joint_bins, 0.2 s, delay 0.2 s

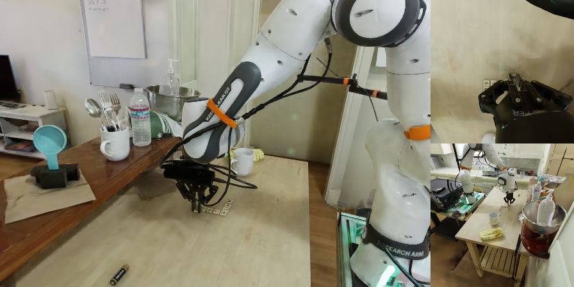R joints 35 20 -32 -132 20 148 71, 518 20 22, -1 0 -100, 99 11 -1, 17. Camera 209 639 517, 36 -86 -37, -92 -40 4

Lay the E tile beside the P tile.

129 128 127 128 129 128 127 20
